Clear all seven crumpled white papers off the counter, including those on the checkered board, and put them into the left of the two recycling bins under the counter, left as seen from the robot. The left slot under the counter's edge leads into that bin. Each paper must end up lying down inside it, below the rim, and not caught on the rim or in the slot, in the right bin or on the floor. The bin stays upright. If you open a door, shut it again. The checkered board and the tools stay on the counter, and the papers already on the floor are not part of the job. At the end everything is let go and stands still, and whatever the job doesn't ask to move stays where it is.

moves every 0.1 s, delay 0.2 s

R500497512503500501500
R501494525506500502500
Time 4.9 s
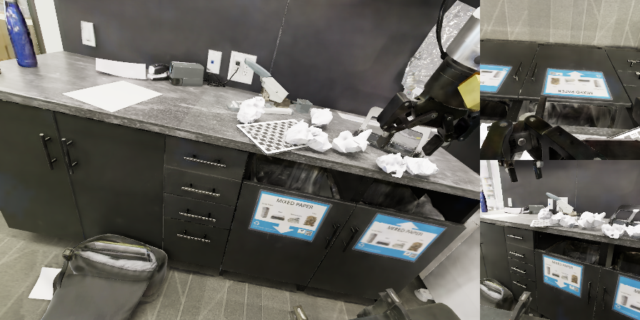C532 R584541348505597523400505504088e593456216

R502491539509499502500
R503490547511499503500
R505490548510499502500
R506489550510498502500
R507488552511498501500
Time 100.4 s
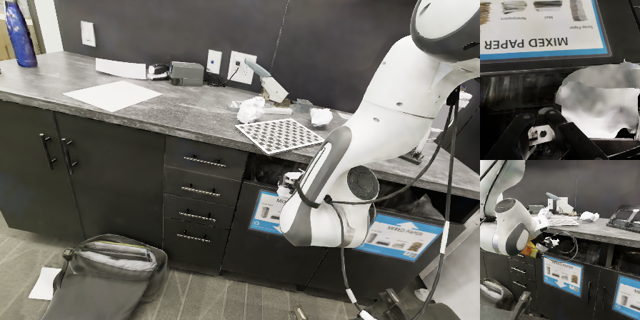C532 R563615409495566575401489503061e574488330

R500512544511502502490
R501511547512502502490
R503511552513502501490
R504511554514502501490
R504509547514501501490
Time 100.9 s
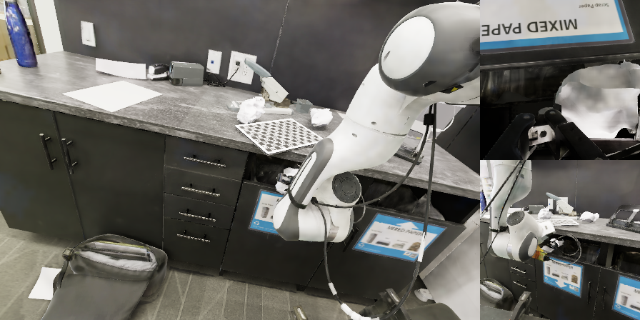C532 R566620423497559581401488505061e573500334

R505508546514501501490e495550509
R506508543513501501490e495549507
R505507540513501501490
R501504530510500501490
R500503525509500501490
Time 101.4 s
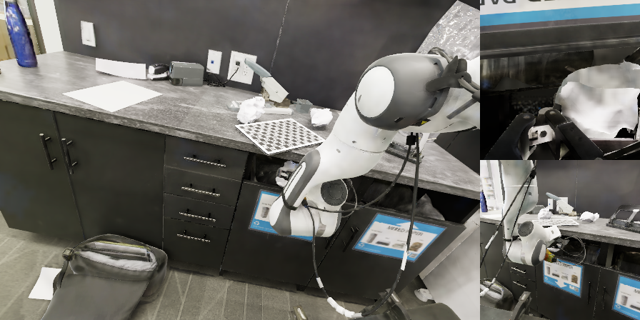C532 R569623438499549587401489506061e572512338

R501502522509500501490
R502501521508500501490
R503502518508500501490
R503502516507500501490
R503502514506500501490e497523500
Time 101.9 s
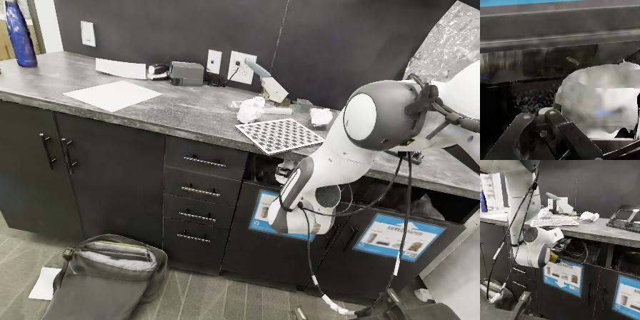C532 R570624445499544590401489505060e572520338

R504501513506500501490e497522499
R503501513506500501490
R501502511505500501490
R500502508504500501490
R500502506504500501490
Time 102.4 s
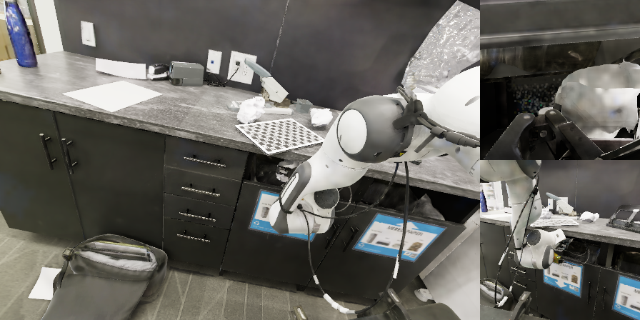C532 R571625449499541591401490504060e571525338

R500501504503500502528
R500501503503501502528
R501500502503501502528
R501500502503501501521
R500500501502500501511
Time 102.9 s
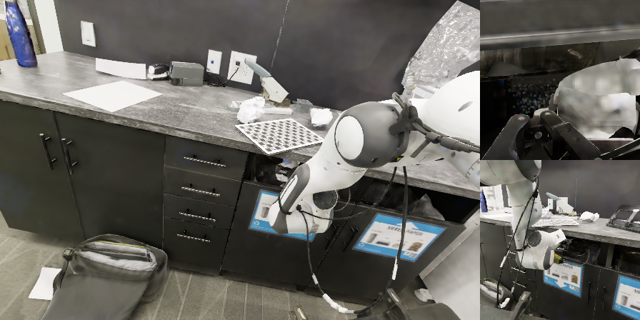C532 R571625450499540592401489504077e571527338

hold
hold
hold
hold
hold
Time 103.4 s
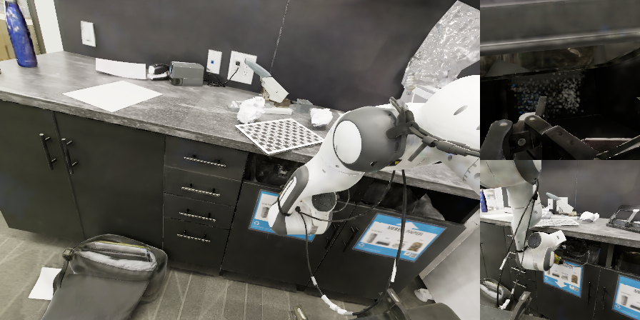C532 R571625450499538593401488504089e571529338

hold
hold
hold
hold
hold
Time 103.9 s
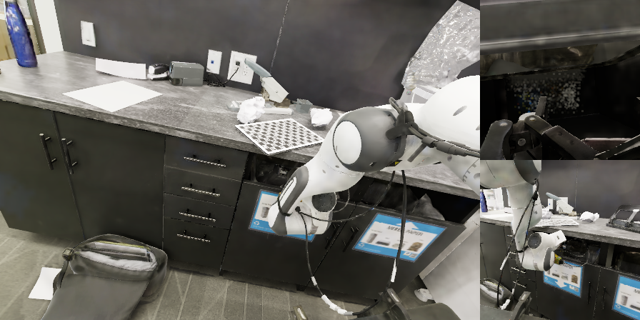C532 R571625451499538593401488504089e571529338

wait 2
R502502486497500499500
R504504473493500499500
R507501459490500499500
R508496450487500499500
R508491452487501499500
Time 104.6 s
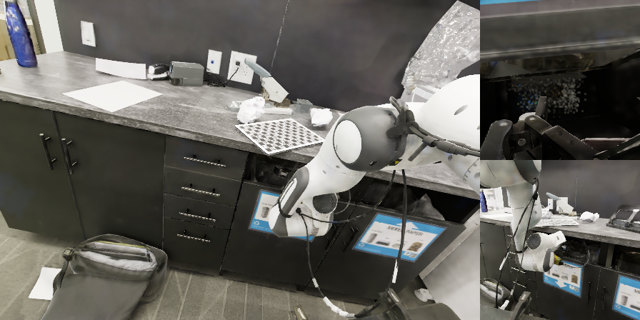C532 R572627447500540592401489504088e571526338

R508478444486501499500
R508468437485501500500
R506455433486500501500
R505444431487500501500e502405472
R503455446490500501500e501425475
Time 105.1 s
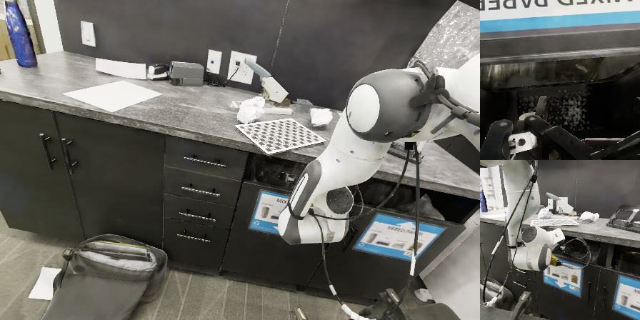C532 R576622431501551586401491507088e571510336

R499448453492499502500
R495443459493498502500
R488436471495496502500
R483430481496495502500
R475435495497493502500
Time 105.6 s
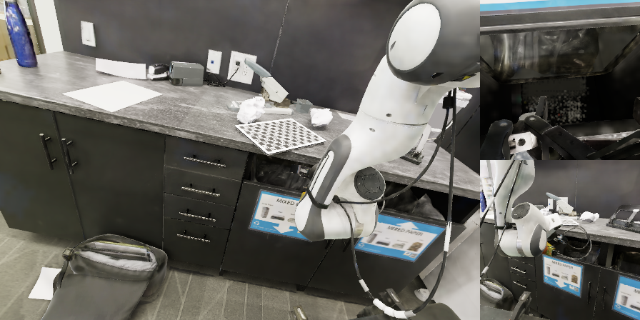C532 R576603419499554584401489506088e572487329

R469441506497492501500
R467455513497492499500
R466466517496492498500
R468475518496492497500
R467481523496491496500
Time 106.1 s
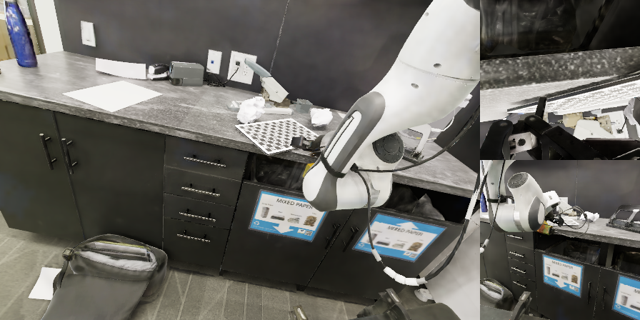C532 R566581424491553584401486499088e575472319

R467483526497491495500
R465484529497491495500
R462486530496491494500
R460487531496490494500
R460487532496490494500
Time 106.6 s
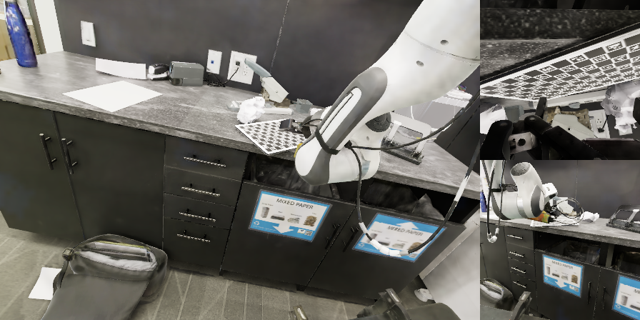C532 R555575433485556582401488491088e574468316

R471491523497492495500
R472493524497492494500
R469495525497492493500
R466496527496491493500
R471498524497493494500
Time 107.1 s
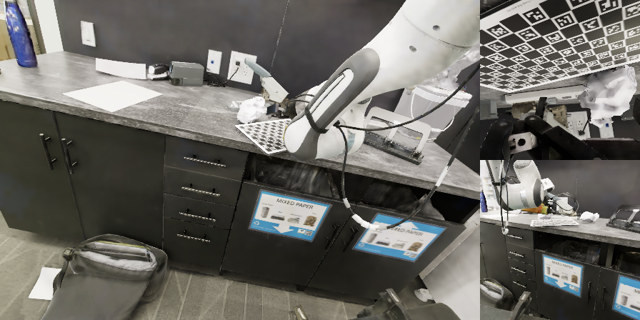C532 R544569443481558579402491483088e573469316

R473499522497493494500
R477500520498494494500
R479501518498494494500
R481501516498494494500
R483502513498495495500
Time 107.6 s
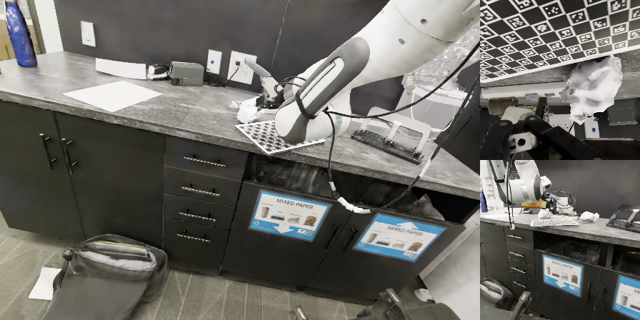C532 R535567450479561576403495477088e572471317

R485502511498495495500
R487502509498496495500
R488502509498496495500
R488502508498496496500
R488502508498496496500
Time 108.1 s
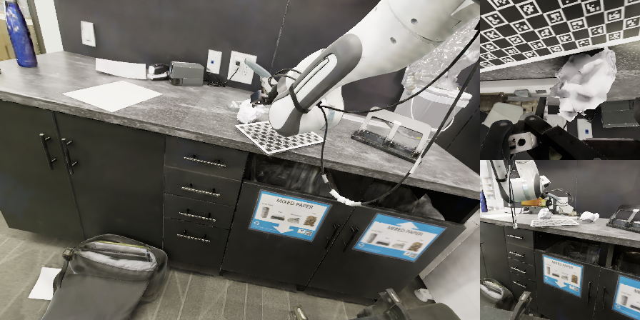C532 R531566453478562575403497474088e571472318

R490503506498496496500
R493504504498496496500
R495504503498497497500
R497504502498497497500
R497504502498497497500
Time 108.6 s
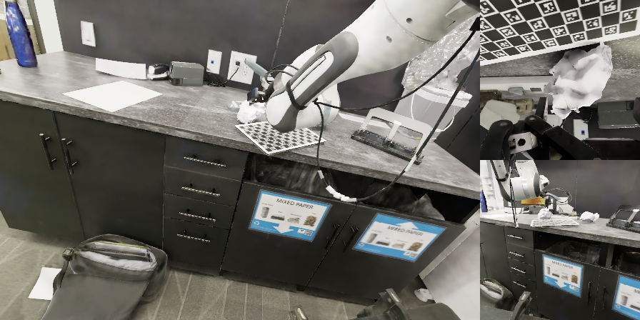C532 R528565455478563575404498473088e570473319

R498504502498497497500
R498503502499498498500
R499502502
R499502501
hold
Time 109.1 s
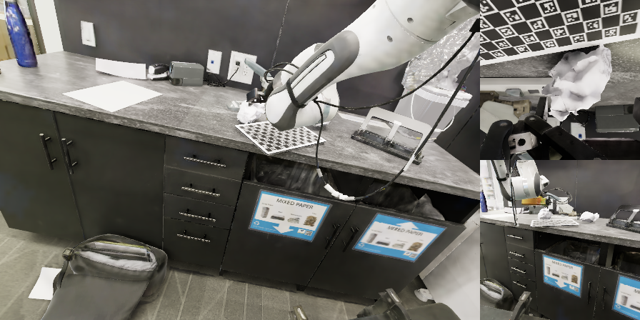C532 R528566455477564573404500471088e571474319

hold
hold
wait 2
R496509510
R493518521
R490524527
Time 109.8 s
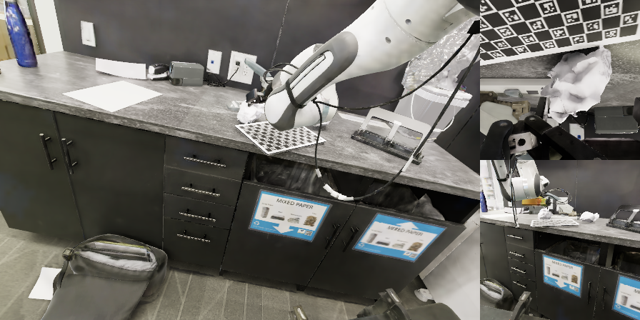C532 R528567456477564573404500470088e571476321

R488530534
R487533539
R489528536
R490522532
R493514524
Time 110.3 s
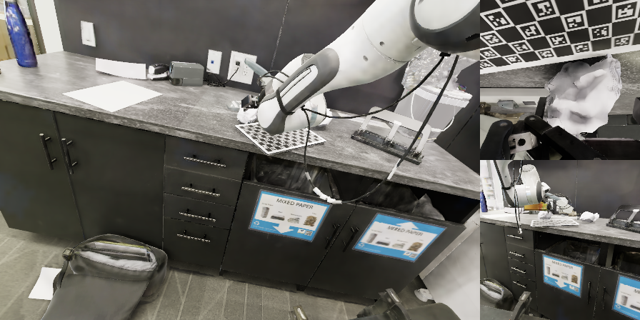C532 R525576465478565572404500471088e569485327

R494507517
R495502511
R496500507
R497499504
R498500502
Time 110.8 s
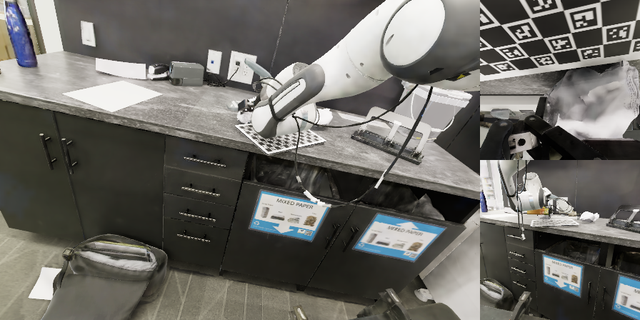C532 R523580470478564573404500471088e569493331

R498500501500500500460
R498501501500500500460
R498501501500500500460
R499501501500500500460
R499500500500500500460
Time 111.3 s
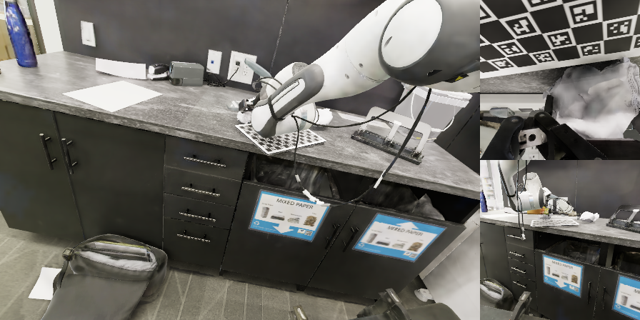C532 R523580471477564573404500471067e569493331

R499501500500500500460
R500501499500500500460
R500501500500500500460
R500501500500500500460
hold
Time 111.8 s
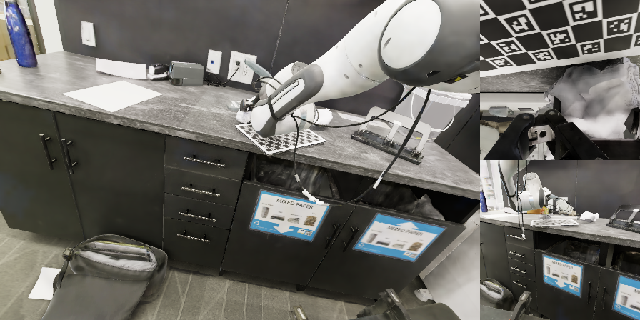C532 R523580471477564573404500470061e569493331

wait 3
R500493499
R500486499
R500463499
R500442499
R502447497
R503460495
R505479493
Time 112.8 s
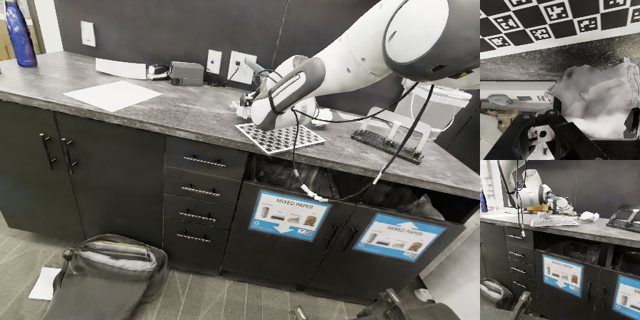C532 R521570473477563574405500470061e569491330

R505494491
R505500491
R505499491
R504496492
R503493494
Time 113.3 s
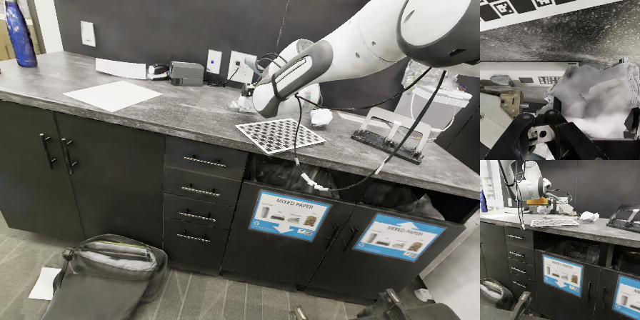C532 R522567472477564574404500471061e570487328

R501494496
R500496498
hold
hold
R500502501
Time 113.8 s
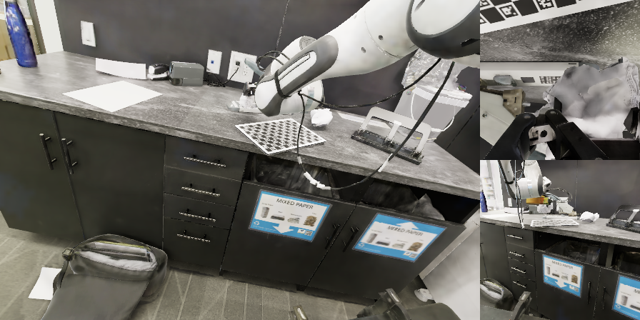C532 R523565471477564573404500470060e570485327

R500501502
R500501502
R500500502
R500500502
R500500502
R499500502
R499500502
R506500489500502504490
R513499476501505508490
R520498463501507511490
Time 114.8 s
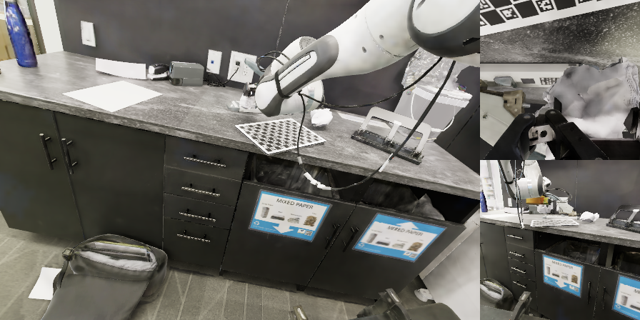C532 R523565470477564573404500471060e571483326

R524497452500509513490
R526495446500509513490
R520494454499508510490
R520493453499508510490
R521492452500508510490
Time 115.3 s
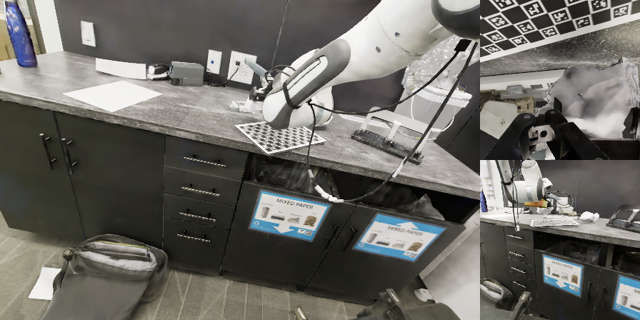C532 R529566459475559577403490476060e573477323

R524492448500509511490
R522494455500508509490
R523495454500508509490
R524494453500509509490
R525494449500510509490
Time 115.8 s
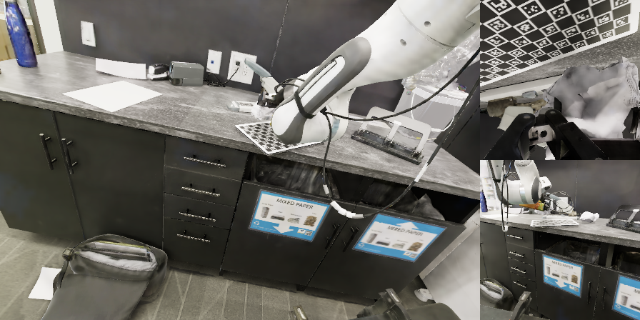C532 R535565446475556579403481483060e575470317

R522494457500508508490
R521495455500508508490
R522495454500508508490
R525496451501509508490
R522496458500508507490
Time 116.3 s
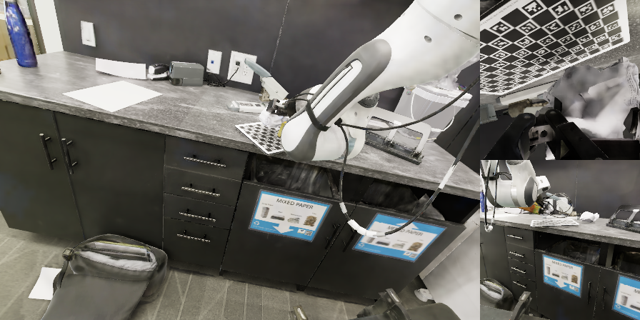C532 R542565432476553582404474489060e577464312

R523497457500509507490
R523498456500509507490
R525500453500510508490
R520500460499508507490
R520504460498508507490
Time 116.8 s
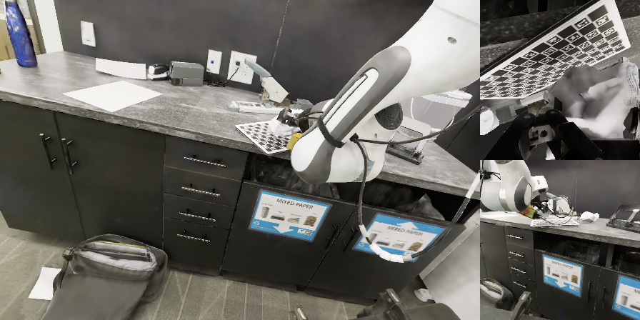C532 R549567418480551584405468496060e578461308

R521506460498509506490
R524509457497510507490
R518506466498508506490
R516513469497508505490
R516519472495508504490
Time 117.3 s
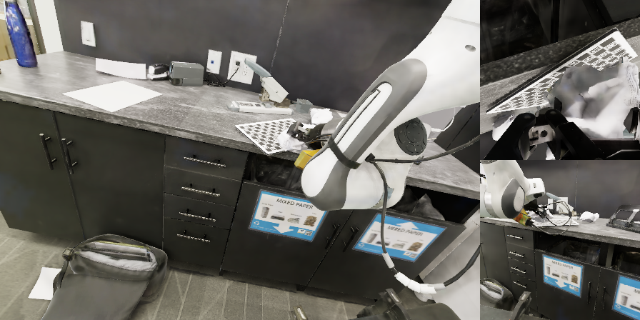C532 R555572404483553583407464504060e578460307

R517526472494509504490
R514535477494509504490
R512542484494508503490
R509547490493508503490
R507537495495507502490
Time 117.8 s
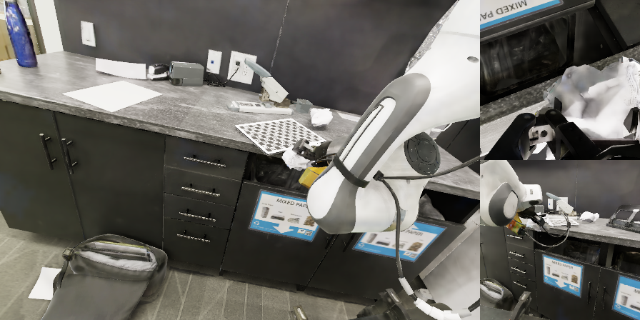C532 R560582395487560579408463513060e577462309

R505536506497506502490
R503537515499506501490
R503541521499506500490
R503536519500506500490
R502535525502505499490
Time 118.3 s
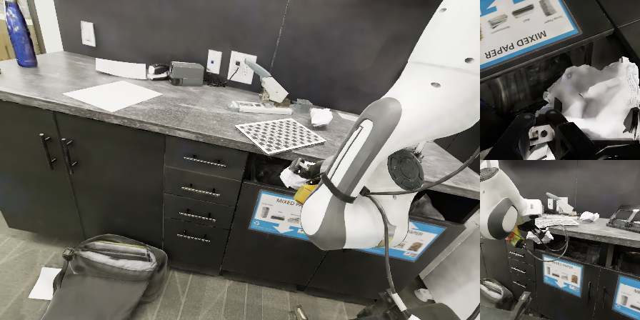C532 R561597394490566575409464520060e575470317

R502534531503504498490
R502535537504503497490
R502527531505503497490
R505524536506502496490e479539518
R506521541508502495490e478541516
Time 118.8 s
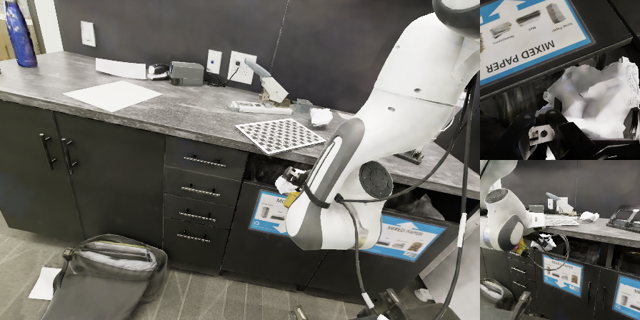C532 R561609402493566575409465522060e572481325

R506519545509501495490
R506517550511501495490
R508516552512501494490
R509513549512500493490
R510512550513500492490
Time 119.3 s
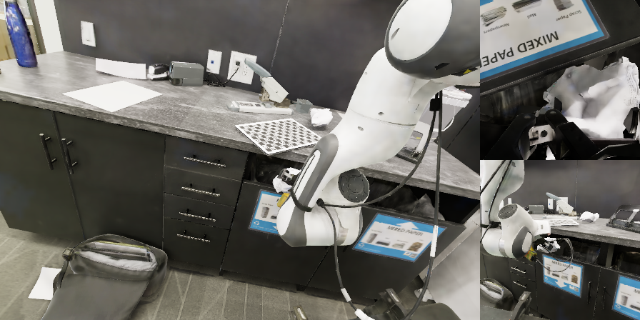C532 R563616415496561579407469520060e569493331

R510512551514499492490
R508510545513499492490e482549508
R510511546513498492490e483552507
R509511544513498492490
R508511541512498493490
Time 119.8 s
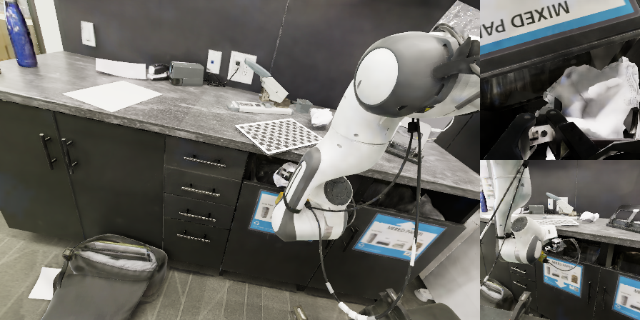C532 R567621430499553585404475515060e567507335

R505507531510499495490
R504506527509499495490
R504504525508499495490
R504502524508499495490
R504502521507499495490
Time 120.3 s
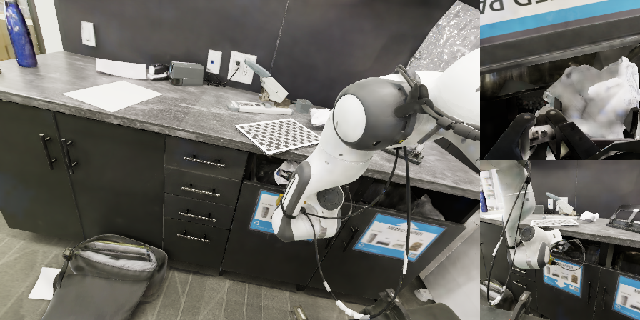C532 R570625440500547588403480510060e565518336

R504502519506499495490e490526497
R503502516505499496490e489524496
R502502515505500496490
R501503515504500498490
R501503515504500499490
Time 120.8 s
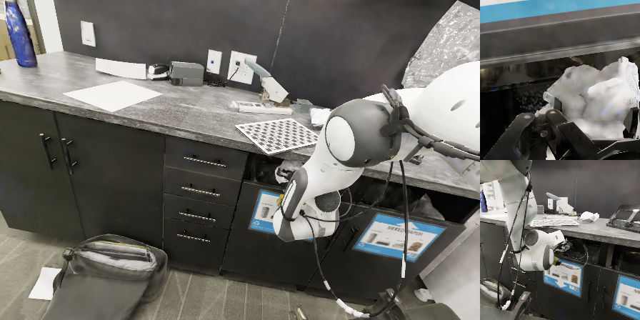C532 R572626445500542591401486507060e565525337

R501502512503501499490
R501501510
R501501508502501500529
R500500506502501501529
R500500505501501501529
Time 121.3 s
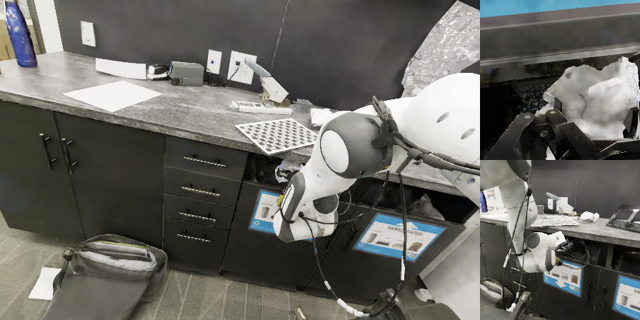C532 R572627447500540592401487506060e564529336

R500500505501501501521
R500500504501502501512
R500500503
hold
hold
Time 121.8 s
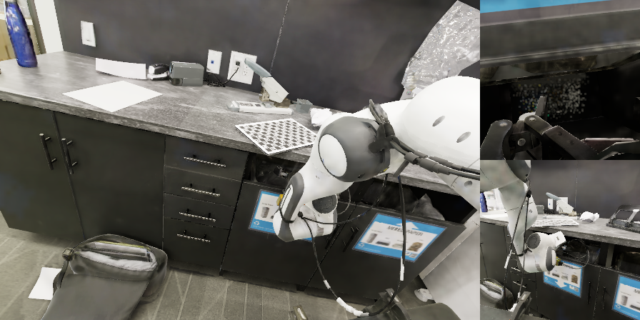C532 R572627449501539592401487507089e564530336

hold
R502500500
hold
hold
hold
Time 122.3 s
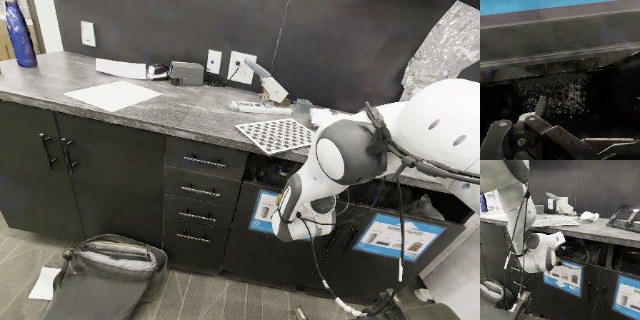C532 R572627449501539592401486507089e563530336

hold
hold
hold
hold
R499501485494500499500
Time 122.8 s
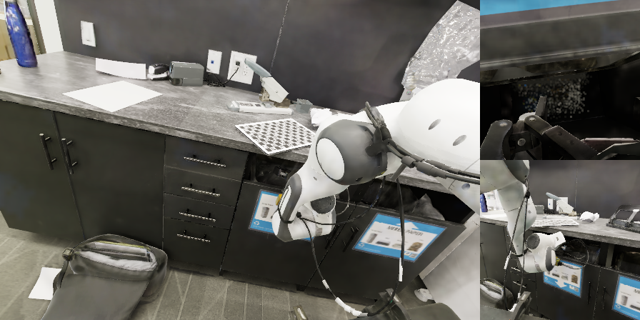C532 R572627449501539592401486507089e562529336

R497502471488501497500
R496499456482501497500
R493493446478501497500
R493488448479501498500
R494482444477501499500
R495479441475501501500
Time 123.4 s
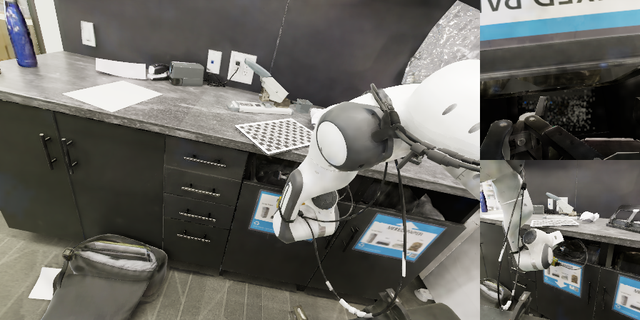C532 R572629440505552585401490512089e560519334

R497481447478501501500
R498472444476501503500
R499466441474501504500
R501452439472501506500
R504438439471502508500
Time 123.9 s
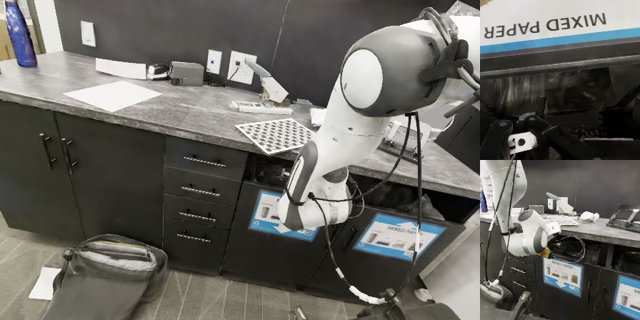C532 R572624427507572569402492518089e562495328

R503447451479501507500
R507438460483499506500
R510434467485496504500
R516433484487493502500
R521428501491490500500
